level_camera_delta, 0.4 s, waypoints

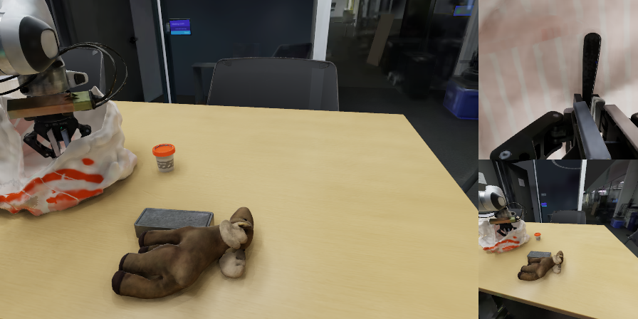R -397 329 642, 0 100 -1, -90 -1 -43, 15. Camera 352, -1 45 89, 100 2 0

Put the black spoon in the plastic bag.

R501498498500500500486
